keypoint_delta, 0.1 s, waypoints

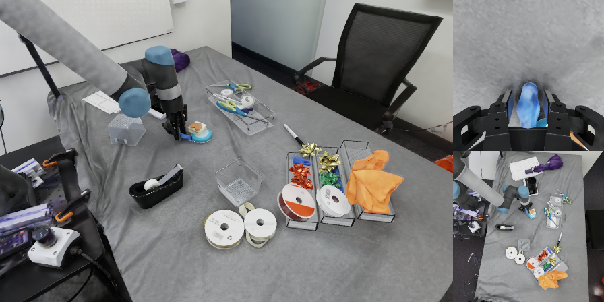R -193 574 728, 6 100 -3, 36 0 93, 34. Camera 599, -3 68 74, 100 4 0

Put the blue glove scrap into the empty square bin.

R500502499500499501500499501
